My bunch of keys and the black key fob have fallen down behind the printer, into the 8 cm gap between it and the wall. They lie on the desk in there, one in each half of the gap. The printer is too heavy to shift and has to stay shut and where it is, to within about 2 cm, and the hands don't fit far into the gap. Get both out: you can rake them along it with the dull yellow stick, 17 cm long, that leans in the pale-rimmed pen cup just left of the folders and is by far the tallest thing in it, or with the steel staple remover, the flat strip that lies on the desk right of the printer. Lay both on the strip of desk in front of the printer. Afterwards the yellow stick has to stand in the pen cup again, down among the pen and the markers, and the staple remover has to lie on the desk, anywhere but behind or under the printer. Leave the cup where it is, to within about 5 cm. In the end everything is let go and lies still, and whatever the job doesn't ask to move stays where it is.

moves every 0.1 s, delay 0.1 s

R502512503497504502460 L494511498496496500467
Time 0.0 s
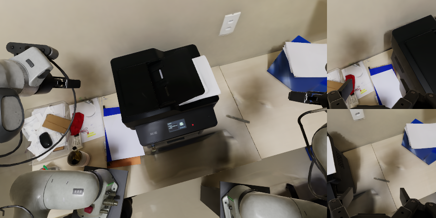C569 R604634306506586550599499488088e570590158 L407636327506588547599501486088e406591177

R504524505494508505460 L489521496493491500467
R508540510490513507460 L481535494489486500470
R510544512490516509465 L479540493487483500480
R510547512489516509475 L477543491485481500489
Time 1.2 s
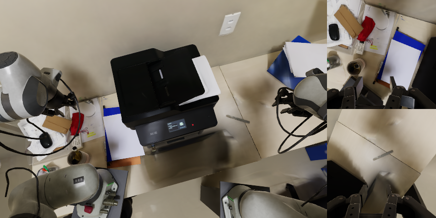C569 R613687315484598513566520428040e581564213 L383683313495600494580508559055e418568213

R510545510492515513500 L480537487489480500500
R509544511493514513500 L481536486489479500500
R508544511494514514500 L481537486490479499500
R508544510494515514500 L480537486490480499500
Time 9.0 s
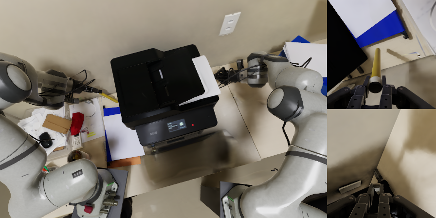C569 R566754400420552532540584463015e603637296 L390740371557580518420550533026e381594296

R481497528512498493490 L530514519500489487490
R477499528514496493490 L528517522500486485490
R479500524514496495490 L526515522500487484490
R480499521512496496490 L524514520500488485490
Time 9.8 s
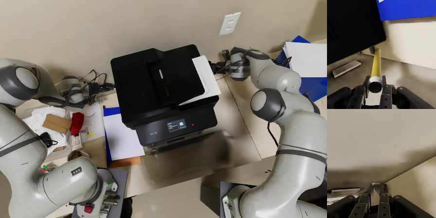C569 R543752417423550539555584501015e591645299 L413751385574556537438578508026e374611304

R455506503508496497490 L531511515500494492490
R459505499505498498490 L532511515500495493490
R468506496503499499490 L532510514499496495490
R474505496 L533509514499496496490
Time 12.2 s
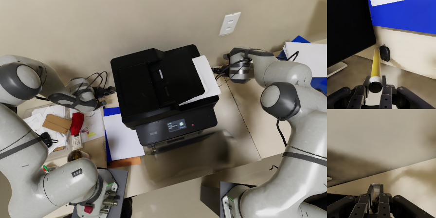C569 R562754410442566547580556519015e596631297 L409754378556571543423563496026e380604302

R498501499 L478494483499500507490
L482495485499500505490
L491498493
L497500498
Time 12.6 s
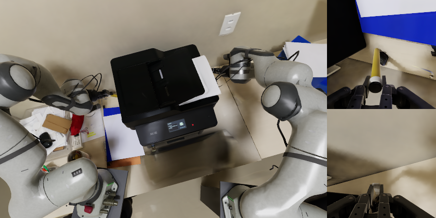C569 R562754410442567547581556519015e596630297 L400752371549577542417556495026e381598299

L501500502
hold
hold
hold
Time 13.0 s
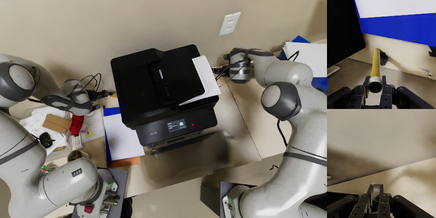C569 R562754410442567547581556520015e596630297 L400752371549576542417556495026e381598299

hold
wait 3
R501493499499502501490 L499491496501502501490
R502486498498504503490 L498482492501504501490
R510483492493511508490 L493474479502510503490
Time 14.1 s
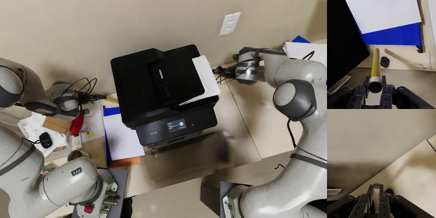C569 R570750404442564551566573484015e603623293 L394740357553578533415549519026e383585287

R520505478487520516490 L482480459503520506490
R518506477487520516490 L480479455503520506490
R517507476487520516490 L480479454503520506490
R515508473487520516490 L481481454503521506490
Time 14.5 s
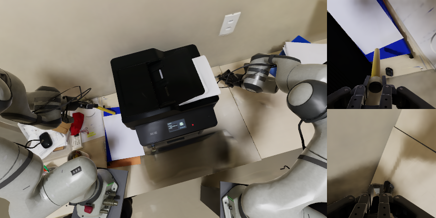C569 R579753394444561556538579452015e610622290 L386732340553582522420540546026e386577277

R514508473487520517490 L481481455503521507490
R513508472487520517490 L481480455503520507490
R512508472487520516490 L482480454503520507490
R509507471486520516490 L483481452502521506490
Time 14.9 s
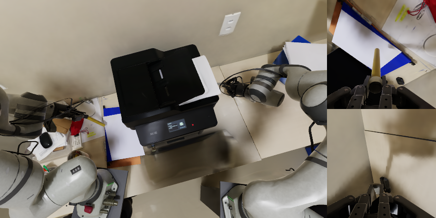C569 R584757384446559560506573432015e617621286 L379726324550586511432531567026e389571267

R508506471487520516490 L483481453502521507490
R507505471487520516490 L483481453502520507490
R506505471487521517490 L483481453502520507490
R504503471487520517490 L483483452501520507490
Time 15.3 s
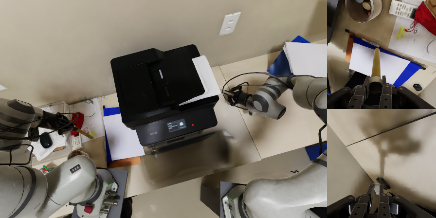C569 R587761371451559563462551423015e623619281 L371717303542591498456522587026e397565251

R503502472487520517490 L482484452501520507490
R502500473487520517490 L485490456501518507490
R502498474487521516490 L487494461501515506490
R501497476488520516490 L492503476501510504490
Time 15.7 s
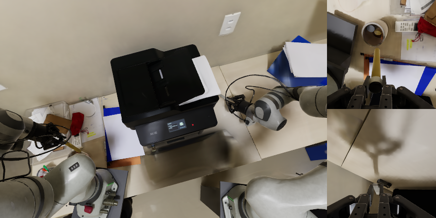C569 R588762360454560565434526430015e628617277 L365712287532594490476518596026e404563240

R501496478489519515490 L495509487501505502490
R501496485492513511490 L498508496
R501496490494509507490 L498504499
R501497497497505504490
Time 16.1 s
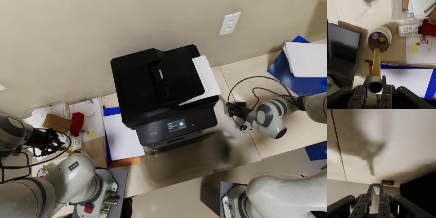C569 R588761352458561567417502445015e631615273 L363715282529595489483517597026e405563239

hold
hold
hold
hold
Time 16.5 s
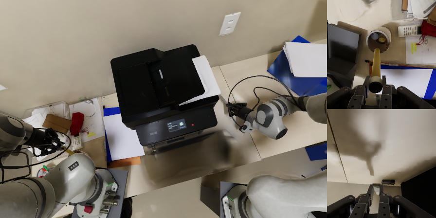C569 R588761352458561567415499447015e631614272 L363715282529595489483517597026e405563239

hold
hold
hold
hold
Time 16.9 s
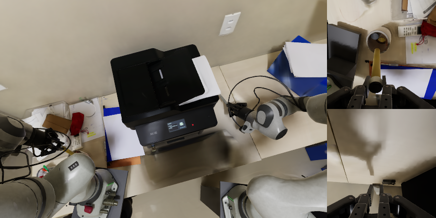C569 R588761352458561567415499447015e631616273 L363715282529595489483517597026e403563240

R498513501 L501510499499500500490
R497525503 L501520499
R496537506 L500530499497500500490
R497539507 L499531501497500500490
R500532505 L499529502497500500490
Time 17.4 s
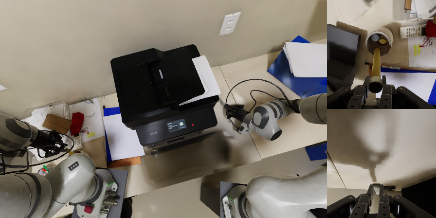C569 R587773353458561567415499448015e631624277 L363724280529595486483520597026e396565248

R500527503 L499528502497500500490
R500517502 L499529501497500499490
R500510501 L498529502497500499490
R500503501 L498529502496500500490
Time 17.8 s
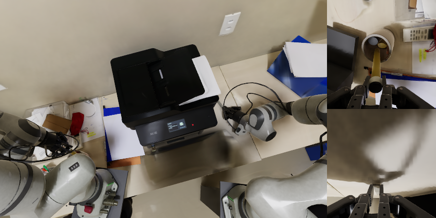C569 R587780354458561567415500448015e631631280 L363734280530594482483524596026e387569259

L498529501496500500490
L498525502496500500490
L496521501496500500490
L498510502
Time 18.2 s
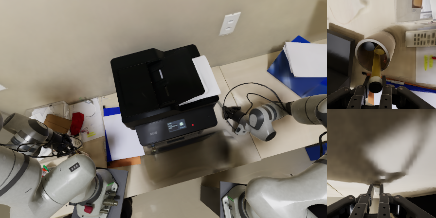C569 R587780354459561567415500448015e631632280 L362745280530592477483529594026e379576270

L499503501
hold
hold
hold
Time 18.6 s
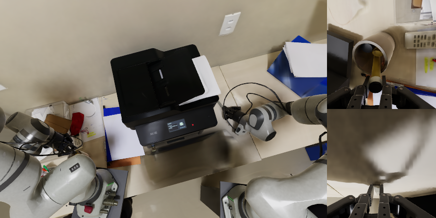C569 R587781354458561567415500447015e631632280 L362747281530592476483530594026e377578272

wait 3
R500500500500500499524 L500500500500500500529
R500500500500500499524 L500500500500500500529
R500488500500500500523 L498487501500500500528
R500477500500500500514 L496475503500500500520
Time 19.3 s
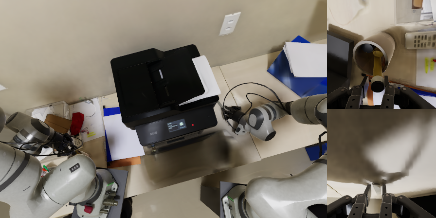C569 R586780354458562567415500447029e630631280 L362746281530592476483530594038e378577271

R497473503499499500540 L497467503500499499523
R493480506498499499540 L498470502500499499515
R479491522496500498540 L503483508500499503511
R468495535494500497537 L507490516500499506506
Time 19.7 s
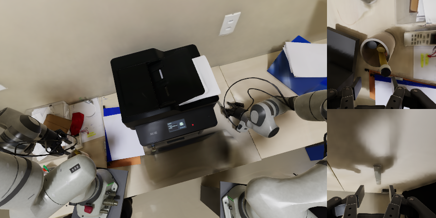C569 R585772357458563566415499447056e627624280 L360735283530592476482530594063e385571264

R458496546492500496528 L517499529500497509500
R457496547492501496520 L521503537501494511500
R460496544494503496510 L523506542502493512500
R462496541495504497500 L524508541502493511500
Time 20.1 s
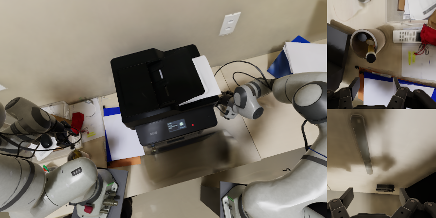C569 R565769376462571559415498448089e608625292 L368734297517596479471525592066e391570266

R463495539496505497500 L522510540502492509500
R464494537497505497500 L522511541502492509500
R476499527498504497500 L523511543502491508500
R487504518499503498500 L524512543502490507500
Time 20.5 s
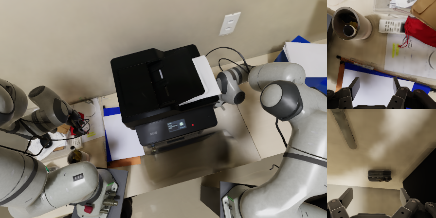C569 R551766390468575558412499452089e592629297 L376738312507598483459518589066e395572273

R500506508 L524513545503489506500
R503503502 L524514546504488505500
L526514547505487504500
Re493495500 L526515547505486503500
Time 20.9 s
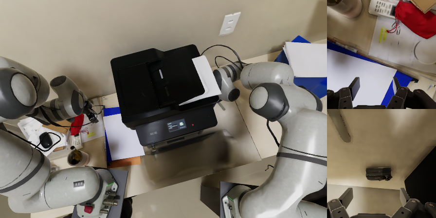C569 R550768393470576558411500454089e586631299 L387743331501599489443510582066e401578284

Re492494500 L526516548506486502500
R499499500 L527517549506485501500
L527518549508484499500
R504501500 L527519549509484497500
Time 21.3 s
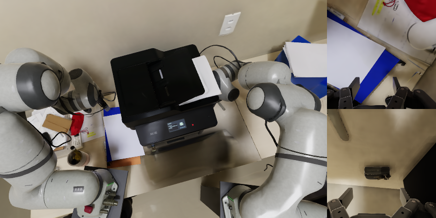C569 R549767393470575558411500454089e584630299 L398749350500600498427501568066e407586294

L526520548510483496500
R496500500 L525520547510483495500
R498499500 L524519544510484493500
Re493497500 L522520539510484492500
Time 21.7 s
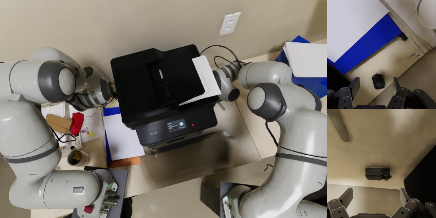C569 R549768393470575558411500454089e585630299 L409757370504599512412498548066e408597304

R502500501e493496500 L513518527508489494500
R498500499 L509515518505494496500
R498500499 L504506507502497498500
R504500500 L501500504
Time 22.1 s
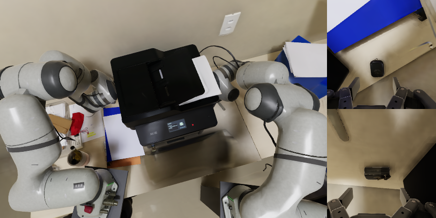C569 R549768393470575558411500454089e583630299 L414764379509597522406500535066e404606310

R502499500
R497499499
R497500500
hold
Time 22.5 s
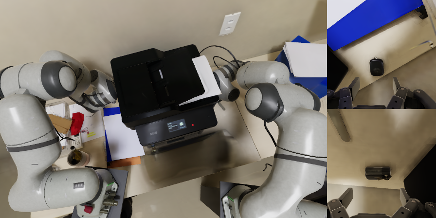C569 R549767393470576558411500454089e583629299 L414763380509597523406500534066e403607310

R502501501
hold
hold
hold
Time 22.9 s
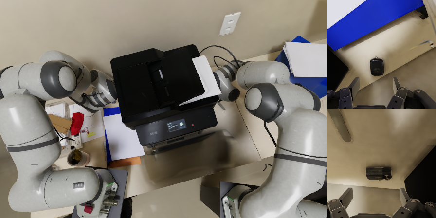C569 R550768393470575558411500454089e583631299 L414763380509597523406501534066e403608311

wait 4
R498512505501498501500 L502513502
R495524509503497502500 L503526504
R493533514504497503500 L504539507500501500500
R492533515503498502500 L504540510
